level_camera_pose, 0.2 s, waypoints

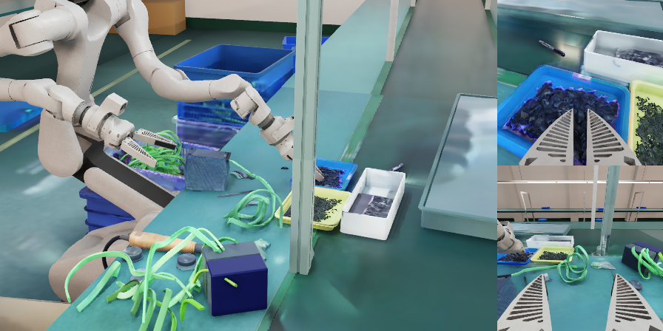R -236 624 1585, 89 37 -27, -29 0 -96, 119. L 224 789 1819, 68 73 1, 1 1 -100, 21. Camera 820, 0 38 92, 100 0 0
R441656646589537473471500404119 L556697705568573501501501400021

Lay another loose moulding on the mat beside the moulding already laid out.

L557698705568573500500500400022
